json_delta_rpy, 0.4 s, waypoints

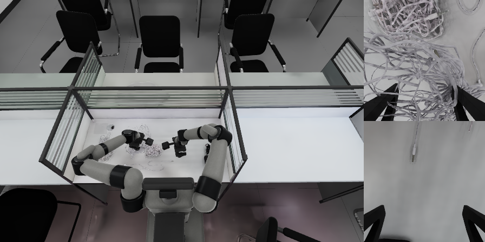R 360 -34 112, -3 10 -99, 98 18 -1, 89. L 407 233 99, -1 1 -100, -97 26 1, 62. Camera -199 -37 1302, 55 -2 -83, -2 -100 1

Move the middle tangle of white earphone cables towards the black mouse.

{"right": {"position": {"x": -35.0, "y": -147.3, "z": 27.6}, "rotation": {"roll": -3.5, "pitch": -1.3, "yaw": -0.6}, "grip": 1.00}, "left": {"position": {"x": -35.6, "y": -158.8, "z": -0.3}, "rotation": {"roll": -0.5, "pitch": -0.5, "yaw": -0.2}, "grip": 0.63}}
